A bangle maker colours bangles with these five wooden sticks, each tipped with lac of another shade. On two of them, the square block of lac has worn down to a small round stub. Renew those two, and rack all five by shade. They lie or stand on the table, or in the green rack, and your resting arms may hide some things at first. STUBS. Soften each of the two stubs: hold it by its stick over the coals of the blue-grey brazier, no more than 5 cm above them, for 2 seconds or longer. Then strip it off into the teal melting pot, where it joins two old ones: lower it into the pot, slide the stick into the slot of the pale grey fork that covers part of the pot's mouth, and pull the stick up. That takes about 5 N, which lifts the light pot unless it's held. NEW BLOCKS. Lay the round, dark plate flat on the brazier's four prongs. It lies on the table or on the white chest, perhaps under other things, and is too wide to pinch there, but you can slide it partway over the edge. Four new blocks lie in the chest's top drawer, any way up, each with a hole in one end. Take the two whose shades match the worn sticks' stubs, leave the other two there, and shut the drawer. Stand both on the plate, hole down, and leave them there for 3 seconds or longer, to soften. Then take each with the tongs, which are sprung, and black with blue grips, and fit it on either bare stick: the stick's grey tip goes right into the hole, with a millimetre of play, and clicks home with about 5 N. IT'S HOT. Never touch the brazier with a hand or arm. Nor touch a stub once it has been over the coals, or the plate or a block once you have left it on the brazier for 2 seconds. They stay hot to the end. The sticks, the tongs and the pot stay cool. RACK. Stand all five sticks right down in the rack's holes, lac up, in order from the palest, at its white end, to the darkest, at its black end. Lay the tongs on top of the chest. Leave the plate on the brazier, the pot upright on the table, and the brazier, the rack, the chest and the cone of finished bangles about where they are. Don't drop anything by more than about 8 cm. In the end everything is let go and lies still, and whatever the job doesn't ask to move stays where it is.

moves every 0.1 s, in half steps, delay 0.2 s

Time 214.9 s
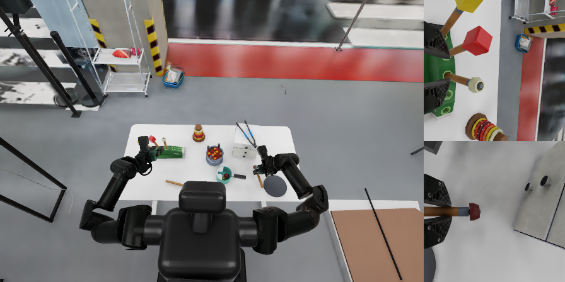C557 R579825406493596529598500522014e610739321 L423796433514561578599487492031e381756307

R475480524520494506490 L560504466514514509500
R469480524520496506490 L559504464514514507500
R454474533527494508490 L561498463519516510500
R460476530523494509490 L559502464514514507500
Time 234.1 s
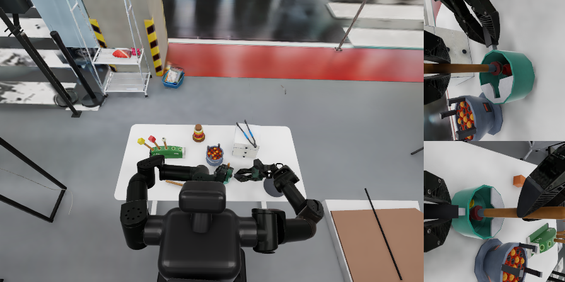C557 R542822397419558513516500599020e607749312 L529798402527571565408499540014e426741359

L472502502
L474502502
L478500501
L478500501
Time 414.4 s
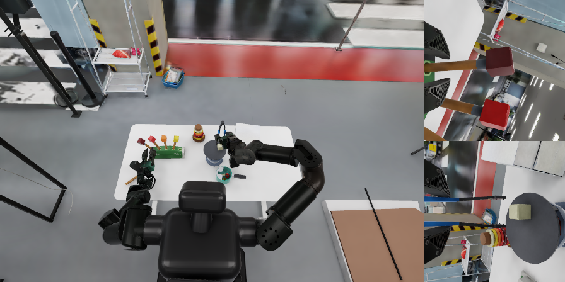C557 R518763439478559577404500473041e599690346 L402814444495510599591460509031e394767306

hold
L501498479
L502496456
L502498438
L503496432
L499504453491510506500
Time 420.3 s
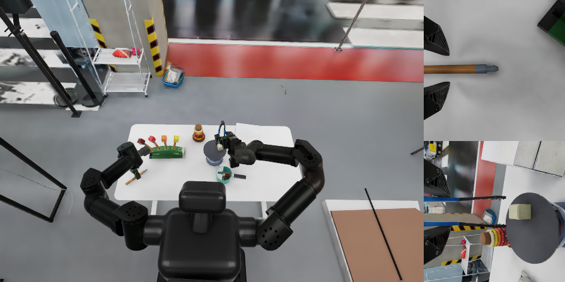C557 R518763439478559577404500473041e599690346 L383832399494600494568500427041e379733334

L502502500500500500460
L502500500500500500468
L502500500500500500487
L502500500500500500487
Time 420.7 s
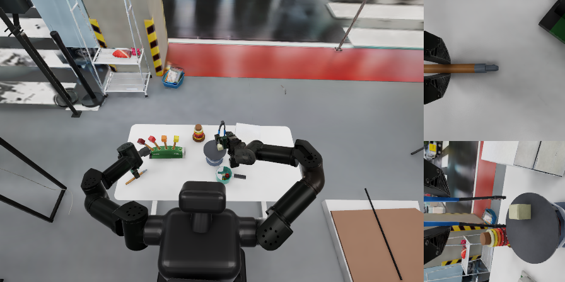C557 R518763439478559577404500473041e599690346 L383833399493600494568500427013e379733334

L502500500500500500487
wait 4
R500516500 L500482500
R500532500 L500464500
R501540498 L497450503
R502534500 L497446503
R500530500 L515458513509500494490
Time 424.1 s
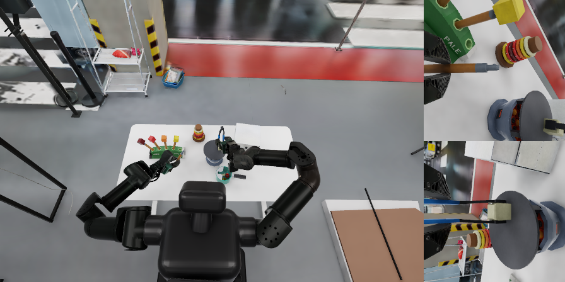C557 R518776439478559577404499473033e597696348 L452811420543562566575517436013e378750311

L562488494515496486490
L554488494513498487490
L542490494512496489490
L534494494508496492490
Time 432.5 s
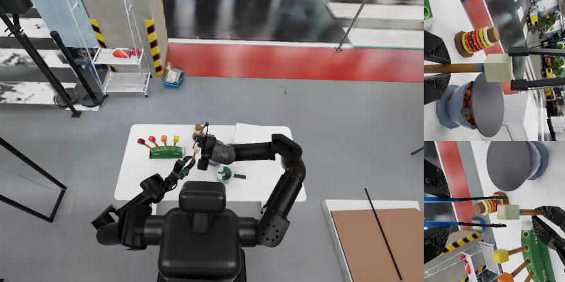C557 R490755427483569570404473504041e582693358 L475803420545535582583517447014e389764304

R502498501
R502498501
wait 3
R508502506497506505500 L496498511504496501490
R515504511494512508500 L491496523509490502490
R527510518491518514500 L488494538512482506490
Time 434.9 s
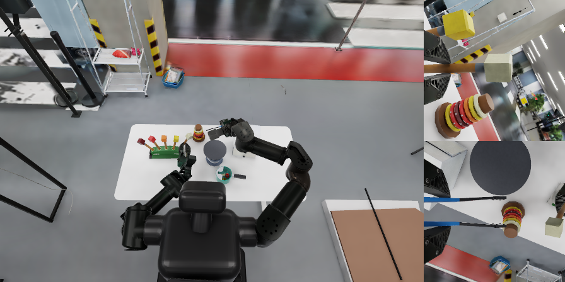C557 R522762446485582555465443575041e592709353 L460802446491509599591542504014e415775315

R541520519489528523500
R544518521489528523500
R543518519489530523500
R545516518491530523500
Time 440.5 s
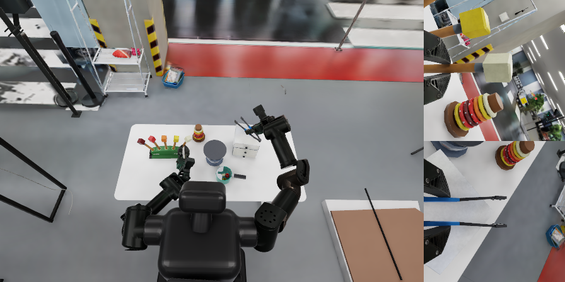C557 R563783460465580548580499560041e591728350 L458807445492509599591541504014e415776314

L496506501500500500507
L492514502
L494512501
L496512501
L496512501
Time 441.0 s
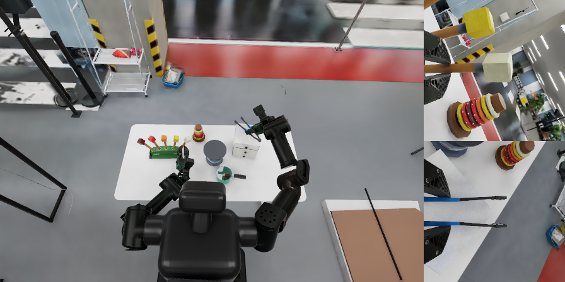C557 R563783460465580548580499560041e591728350 L457809445491509599591541504014e415776314

L496512501
L498508500
L498508500
L496510501
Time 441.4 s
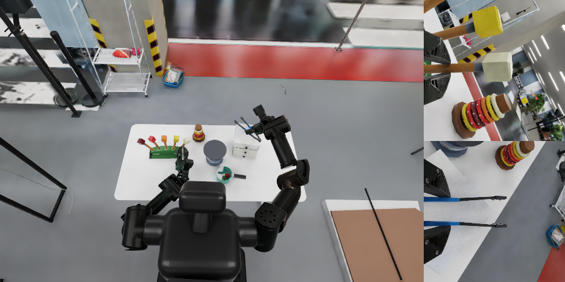C557 R563783460465580548580499560041e591728350 L456812445491509599591541504014e415776314

L496512501
L498506500
L498504500
hold
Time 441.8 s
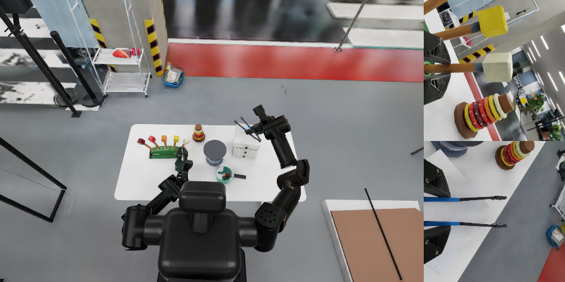C557 R563783460465580548580499560041e591728350 L455813445492509599591541504014e416776314

hold
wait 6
R500512500 L500502500500500500518
R500524500 L500502500500500500518
R501532498499502502500 L505494485501500498514
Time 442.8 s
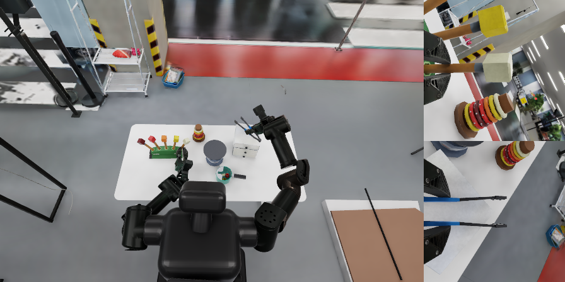C557 R563783461465580548580499560041e591728350 L455814445492509599591541504015e416776313

R501532498 L508488472501500498506
R501526498 L508492465
R500520498 L507490470
R500512500 L508490473
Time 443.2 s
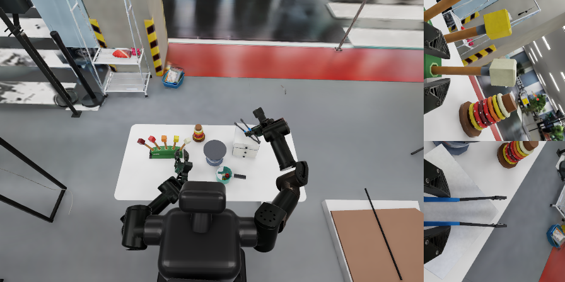C557 R563789460464580548581500559041e590731349 L454814442491510599591541504031e414776311

R500510500 L507492478
R502506501 L509492484
L507492486
L507490486
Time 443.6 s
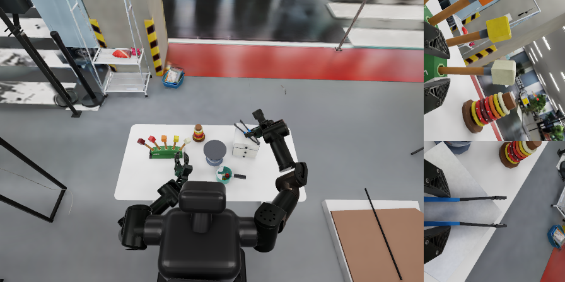C557 R562792460464580548581501559041e590732349 L455814437491510599591541504031e412776307

L507492486
L507492486
L506492490
L505492495
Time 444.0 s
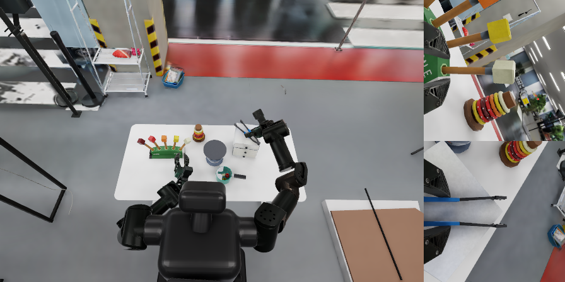C557 R563792461464580548581501559041e590732349 L455814434491510599591541504031e411776306

L506492499
L506492501
L506492501
L504492501
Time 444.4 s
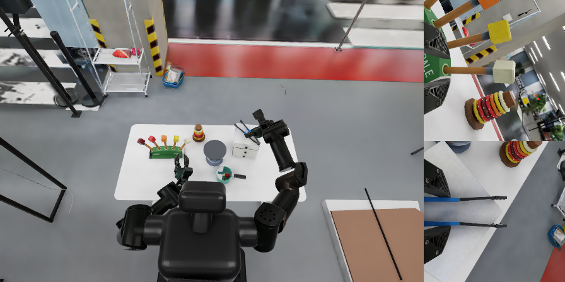C557 R563792460464580548581501559041e590732349 L455814433491510599591541504031e411776305

L504492501
L502494500
L502496500
hold
hold
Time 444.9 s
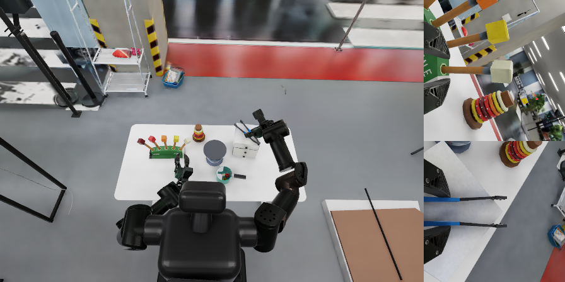C557 R563792460464580548581501559041e590732349 L456813433491509599591541504031e411776305

hold
R500500500500500500523 L501494487500500500528
R500500500500500500523 L501486477500500500528
R503484493500500500517 L504482464500500500540
R507468488500500500507 L505478458500500500535
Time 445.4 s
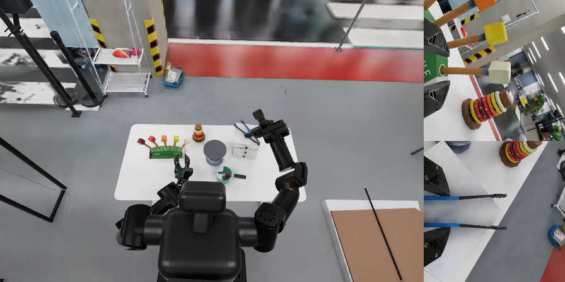C557 R563792460464580548581500559052e590732349 L456811431491509599591541504045e410776304

R511454487 L506482462498502500534
R513450487 L503486469498502500522
R513448485502500501515 L500494484500500500512
R513450485502500501515 L501502494
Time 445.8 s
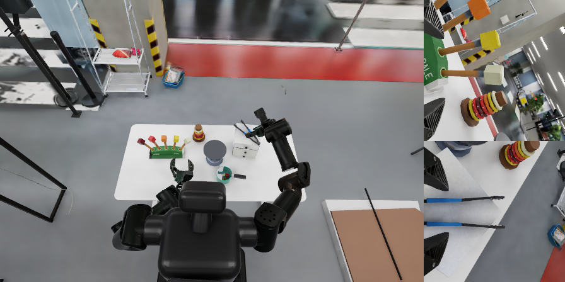C557 R564786458464580548581501559064e593730348 L457807424492509599591541504088e406775299

R510466490500500500511
R506472490500500500519 L500504498
R506474490500500500516
R506474492500500500512
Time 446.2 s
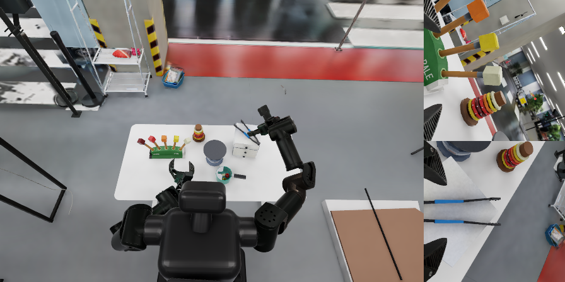C557 R567778455464580548581501559079e596727346 L457806423492509599591541504097e405775298

R505478495500500500505
R503484495
R503488493
R503486493
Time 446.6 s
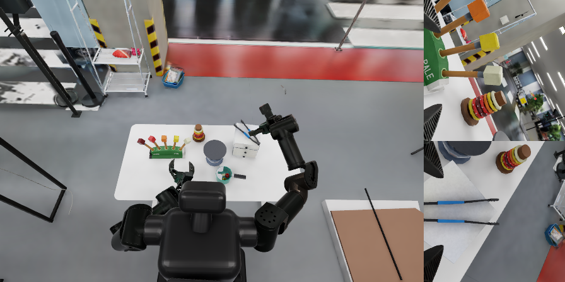C557 R568773454464580548581501559093e598725346 L457807423492509599591541504097e406775298

R503484495
R503484495
R501492496
R501496498
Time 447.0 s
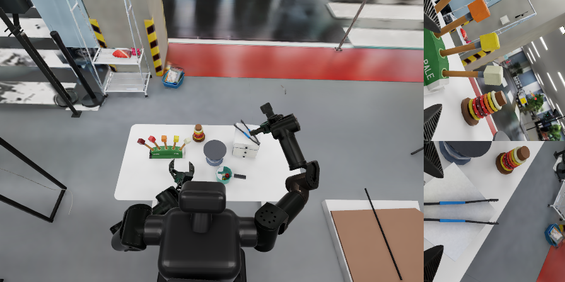C557 R568771453464580548581501559093e598724345 L457807423492509599591541504097e406775298

hold
hold
hold
hold
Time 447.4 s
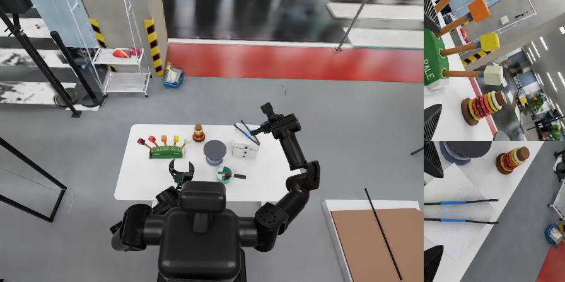C557 R569770453464580548581501559093e599724345 L457807423491509599591541504097e406775298

hold
hold
hold
hold
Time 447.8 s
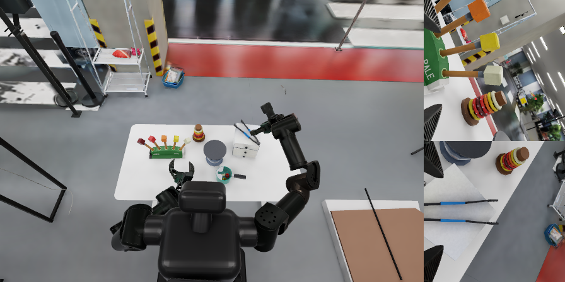C557 R569770453464580548581501559093e599724345 L457807423491509599591541504097e406775298

hold
hold
hold
hold
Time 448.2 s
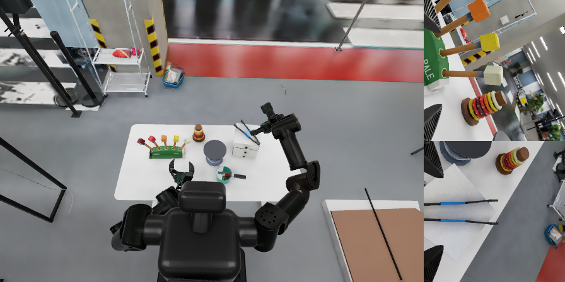C557 R569770453464580548581501559093e599724345 L457807423491509599591541504097e406775298

hold
hold
hold
hold
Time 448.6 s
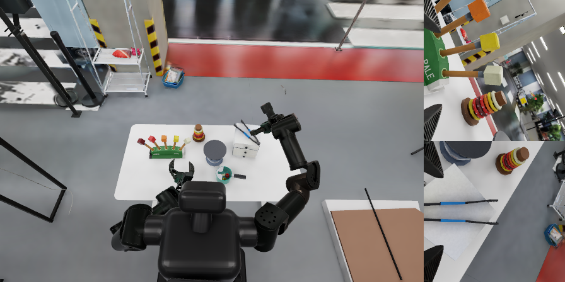C557 R569770453464580548581501559093e599724345 L457807423491509599591541504097e406775298

done
